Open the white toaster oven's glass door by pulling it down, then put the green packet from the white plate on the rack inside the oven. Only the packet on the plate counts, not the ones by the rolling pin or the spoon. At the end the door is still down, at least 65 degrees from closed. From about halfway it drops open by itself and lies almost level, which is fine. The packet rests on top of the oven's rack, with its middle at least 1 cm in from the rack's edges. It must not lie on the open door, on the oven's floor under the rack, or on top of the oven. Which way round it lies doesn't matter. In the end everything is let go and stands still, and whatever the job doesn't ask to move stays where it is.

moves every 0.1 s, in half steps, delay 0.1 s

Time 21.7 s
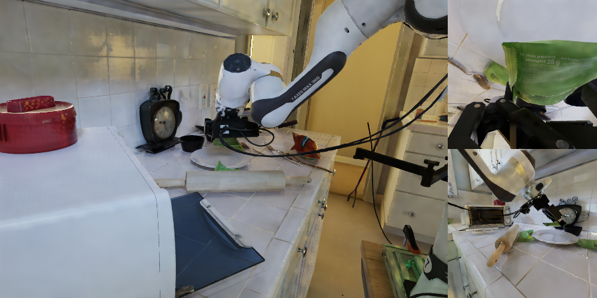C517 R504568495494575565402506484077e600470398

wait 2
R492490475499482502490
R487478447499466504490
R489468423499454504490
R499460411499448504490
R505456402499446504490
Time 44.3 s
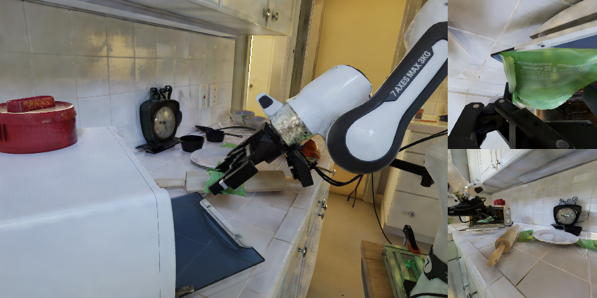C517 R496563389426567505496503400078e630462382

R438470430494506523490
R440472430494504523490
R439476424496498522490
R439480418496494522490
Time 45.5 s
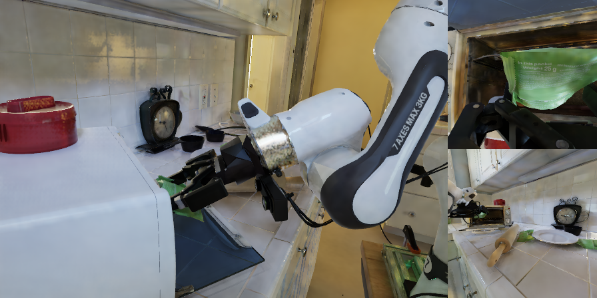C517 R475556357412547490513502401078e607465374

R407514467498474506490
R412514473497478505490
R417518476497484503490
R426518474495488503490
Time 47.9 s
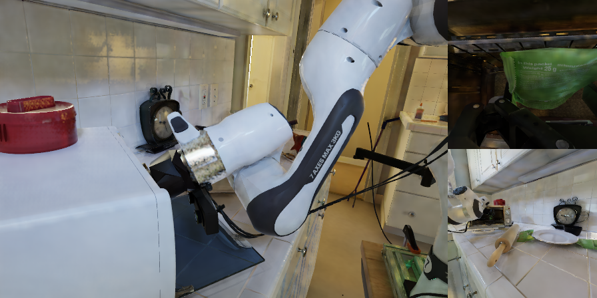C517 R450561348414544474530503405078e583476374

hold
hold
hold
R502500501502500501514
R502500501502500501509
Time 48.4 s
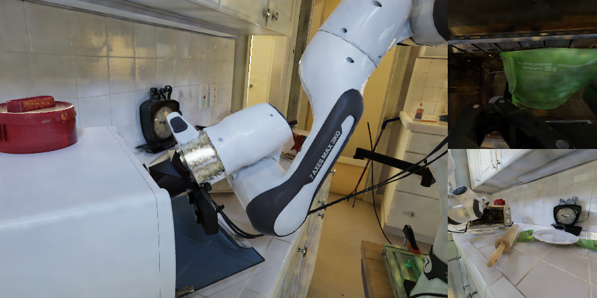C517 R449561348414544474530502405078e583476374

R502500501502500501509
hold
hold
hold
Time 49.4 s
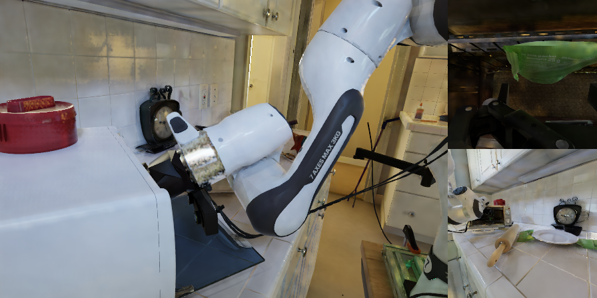C517 R449561348414544474530503405087e583476374

R545478516
R571464523
R590454526
R599450526
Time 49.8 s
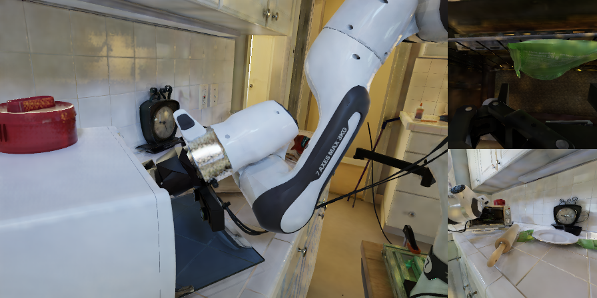C517 R453559350414543475530503405087e586474374

R585460522
R578466518
R570472518
R562478516
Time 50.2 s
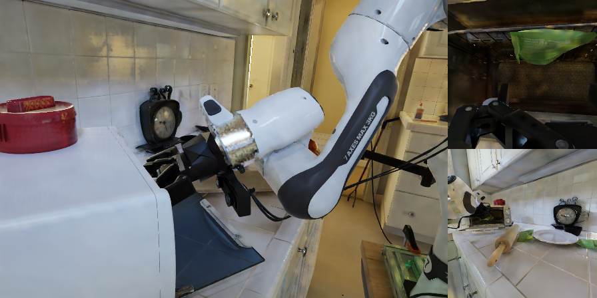C517 R462554352413543475529503404087e595469376

R554480514
R546482512
R541484511
R534486511
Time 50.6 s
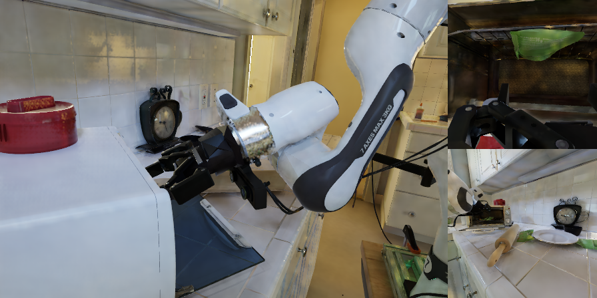C517 R469551354413543475529504404087e602466377

R532486511
R530486510
R530486510
R525490509
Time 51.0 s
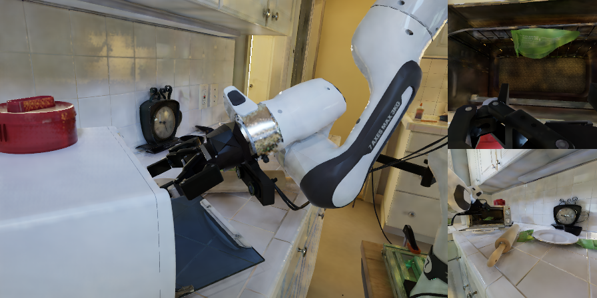C517 R472549355413543475530504405087e605465377

R519492507
R515496506
R511496505
R511498505
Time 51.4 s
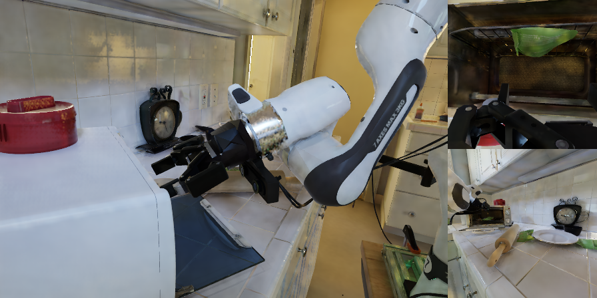C517 R473549355413543475530504405087e607465378

R511498505
R509496504
R508496502
R504498499
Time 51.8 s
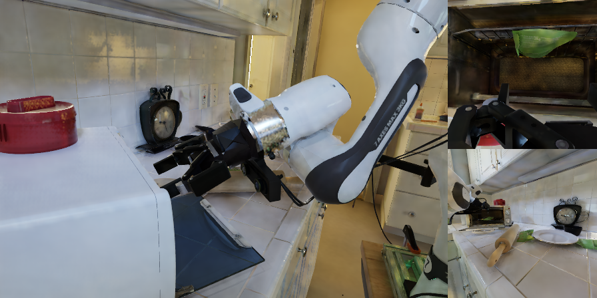C517 R474549356414543475530504405087e608465378

hold
hold
R499502498
R497502497
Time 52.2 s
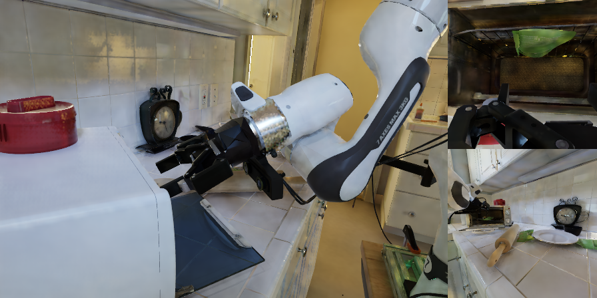C517 R475548356414544475530503405087e609464378

R497500497
hold
hold
hold
hold
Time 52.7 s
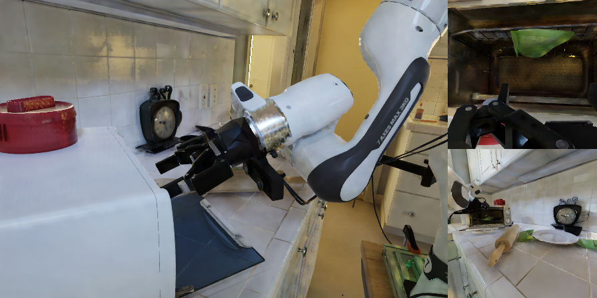C517 R475548355414544475530503405087e609464378

hold
hold
hold
hold
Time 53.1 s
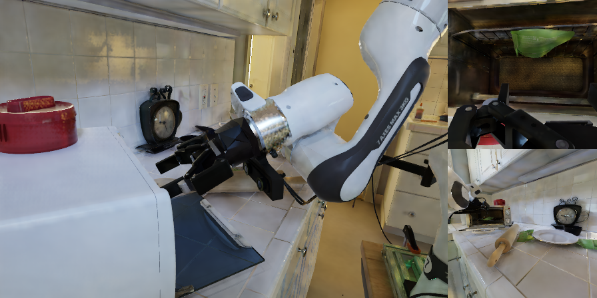C517 R475548356414544475530503405087e609464378

hold
hold
hold
hold
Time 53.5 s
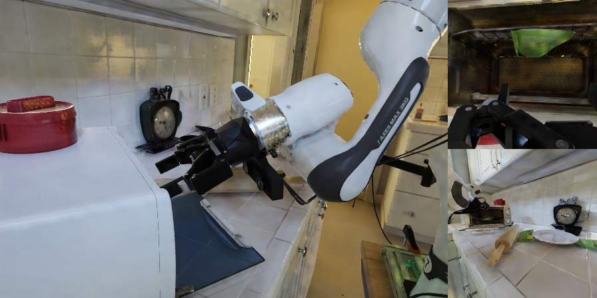C517 R475548356414544475530503405087e609464378

hold
hold
hold
hold
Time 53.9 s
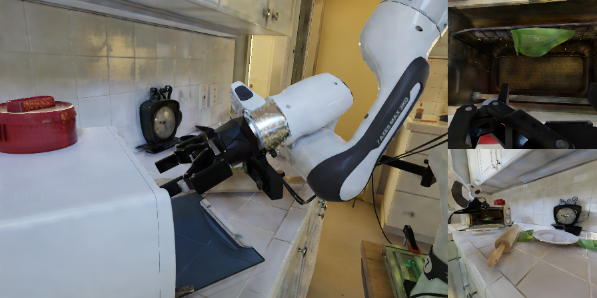C517 R475548356414544475530503405087e609464378

done
